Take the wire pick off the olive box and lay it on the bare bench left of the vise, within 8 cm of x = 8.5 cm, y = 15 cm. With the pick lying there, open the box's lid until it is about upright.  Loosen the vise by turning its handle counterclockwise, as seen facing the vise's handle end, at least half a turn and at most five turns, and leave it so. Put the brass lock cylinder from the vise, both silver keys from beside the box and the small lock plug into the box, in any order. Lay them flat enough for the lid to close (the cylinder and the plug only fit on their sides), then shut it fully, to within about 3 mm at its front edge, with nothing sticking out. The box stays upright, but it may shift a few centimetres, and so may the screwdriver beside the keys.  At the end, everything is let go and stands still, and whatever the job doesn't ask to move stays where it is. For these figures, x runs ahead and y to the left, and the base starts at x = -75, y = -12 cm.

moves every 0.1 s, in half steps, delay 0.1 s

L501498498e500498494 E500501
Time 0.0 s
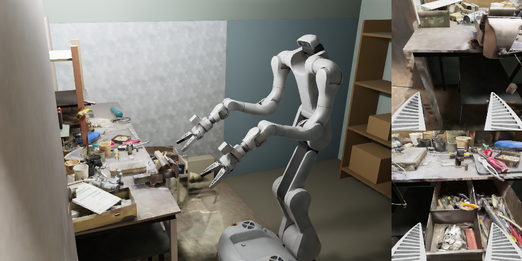C520 R477712758424561479472499596119e623658791 L515711644424561476470499595119e660658681 E500533

L501494496498504499500e504494476
L504486495497510497500e507488452
L510482489496514494500e510478430
L517480487492518491500e514468412
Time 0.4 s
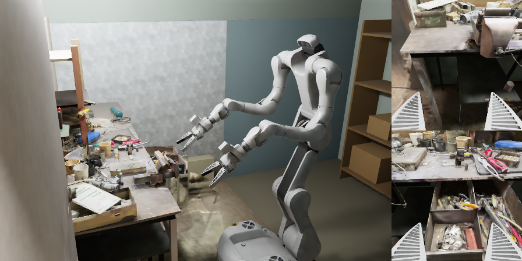C520 R477712758424561479472499596119e623658791 L516709645424562481476500597119e661655672 E500533

L532486487492522487500e517456402
L548494488489524482500e519444397
L565504487488524477500e521430395
L583514485488524473500e521422402
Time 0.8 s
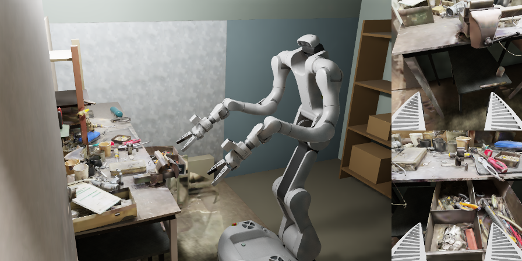C520 R477712758424561479472499596119e623658791 L523709646428569490491505599119e664647657 E500533

L597518479487522468500e520416412
L608522478490520467500e518414424
L608520472489516469500e518418437
L600518469490512474500e516428451
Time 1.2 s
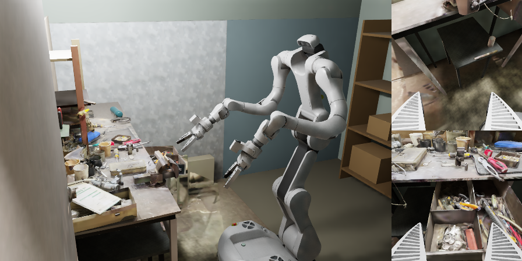C520 R477712758424561479472499596119e623658791 L545714645446584497510510599119e669630639 E500533

L580510473492510479500e513444466
L550506481494506486500e506464481
L521502494497502495500e502484492
L503498499
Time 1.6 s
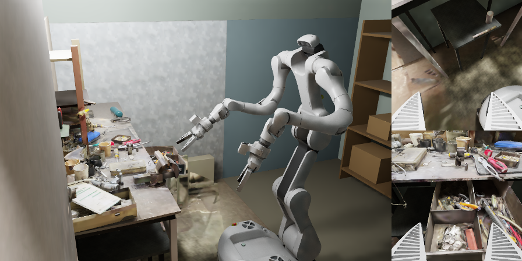C520 R477712758424561479472499596119e623658791 L556716642454589496516513598119e671622634 E500533

hold
hold
hold
L497498503e497496497
L490492511500504500500e490494497
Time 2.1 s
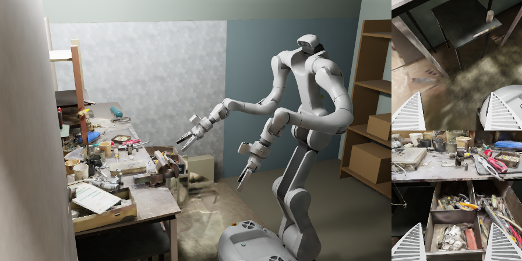C520 R477712758424561479472499596119e623658791 L556716642454589496516512598119e670621633 E500533

L479484520499508502500e481490494
L467476531499512502500e473484493
L460470540501516503500e465478491
L454460546501518504500e459470489
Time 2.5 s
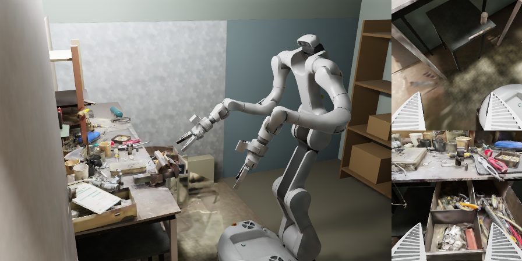C520 R477712758424561479472499596119e623658791 L552713649454589500524512596119e665618632 E500533

L452454543496520505500e456464488
L452448545497522503500e452456487
L454444544497522503500e449448488
L459440537495522503500e452440487
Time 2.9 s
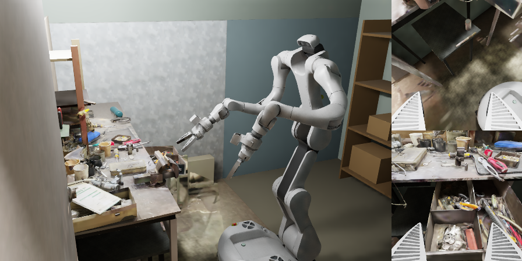C520 R477712758424561479472499596119e623658791 L545707659454589506538513592119e657610630 E500533

L468442527493522502500e454434487
L474440517492520499500e459428489
L481440507492518499500e463424490
L489440494490516499500e471420491
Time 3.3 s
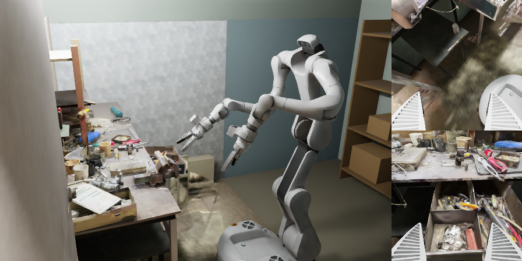C520 R477712758424561479472499596119e623658791 L544701665458590508550516585119e649600628 E500533

L499444485490512497500e480418491
L504442476493510496500e487416494
L510442468493508496500e497416495
L517442461493504496500e506420496
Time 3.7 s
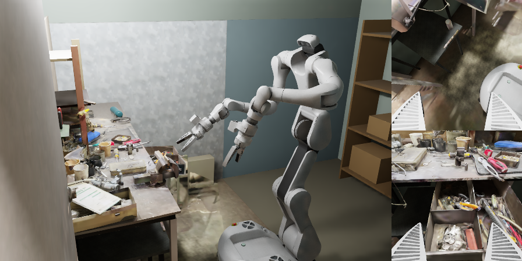C520 R477712758424561479472499596119e623658791 L549694662465593507560517578119e646583627 E500533

L521442461496500494500e514422496
L527444461497498495500e521428499
L531446464499498496500e528432498
L533450469501496496500e534438498
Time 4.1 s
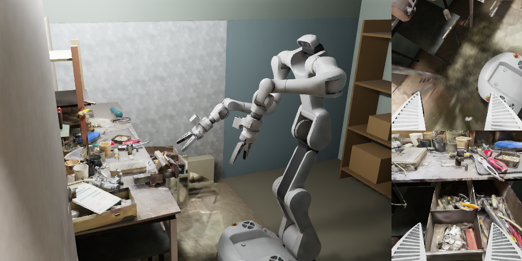C520 R477712758424561479472499596119e623658791 L557688656471596505561514578119e648571626 E500533

L531450474503494497500e535446501
L531454483505494497500e538454500
L529458488507494498500e540460500
L528462497509492499500e540468500
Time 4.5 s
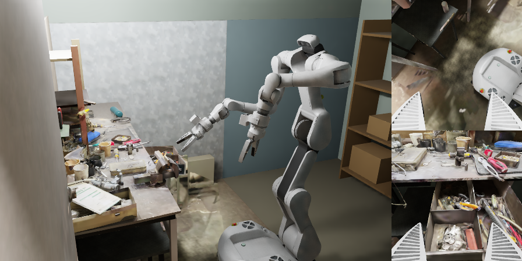C520 R477712758424561479472499596119e623658791 L567682652477597507559509580119e654561626 E500533

L525464502508492501500e537472502
L523470505508494501500e535478501
L516472509508496501500e531484502
L513476513508496501500e525488502
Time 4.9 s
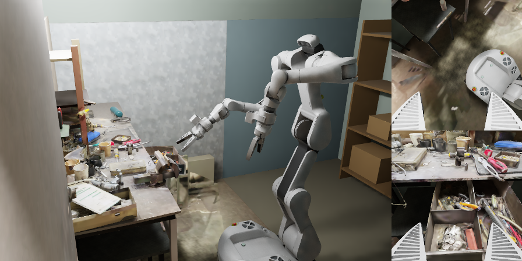C520 R477712758424561479472499596119e623658791 L574677652478597512555502583119e661557627 E500533

L513484513508498501500e521492500
L506486508e516494501
L499488502e508496501
L496492501e504498501
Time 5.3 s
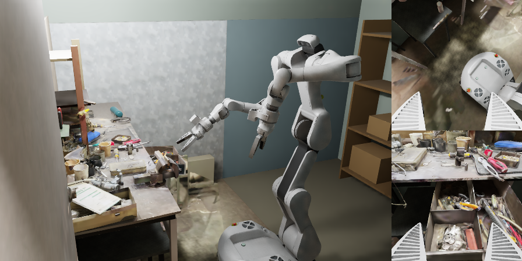C520 R477712758424561479472499596119e623658791 L577676654479597515554499584119e665555627 E500533

L496496499
hold
hold
hold
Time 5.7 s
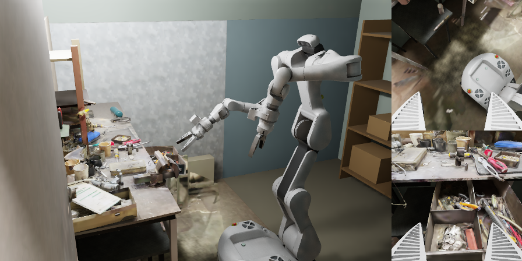C520 R477712758424561479472499596119e623658792 L576675655478596515554499584119e665555627 E500533

R499498502e496500505
R497494503502496501500e491502522
R498486506504490499500e481504546
R500480513507486498500e472504569
R503476518509482497500e463498587
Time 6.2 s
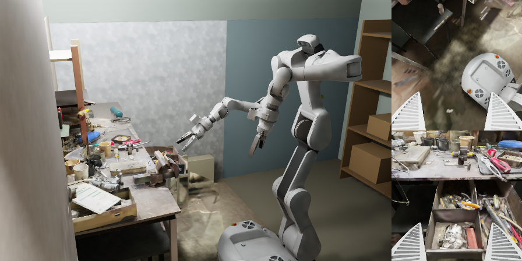C520 R478711758425562476468498595119e621658798 L576675654478596515554499584119e665555627 E500533

R513480523514478496500e459490602
R527488534517476493500e457480612
R544498546521474488500e456468616
R557508558526474485500e456458616
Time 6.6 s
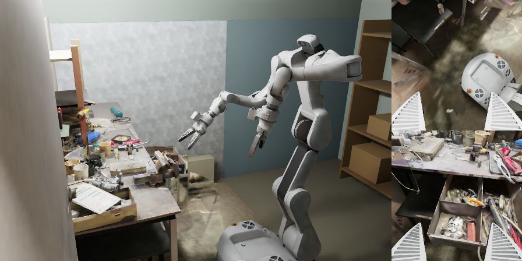C520 R485709761434569469452494588119e614656817 L576675654478596515554499584119e665555627 E500533

R568516568529476482500e461448609
R573520578528478480500e466442600
R572516584525482481500e474442588
R565514578522486484500e481446572
